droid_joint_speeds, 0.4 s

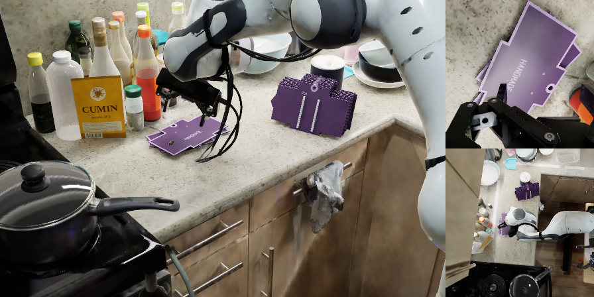R joints -8 48 4 -83 5 149 46, 798 -65 58, 31 5 -95, 77 58 28, 88. Camera -243 638 764, 66 -52 -54, -62 -78 0

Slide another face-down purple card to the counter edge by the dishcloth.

[-0.24, 0.04, 0.31, 0.03, -0.40, -0.03, -1.45, 0.00]
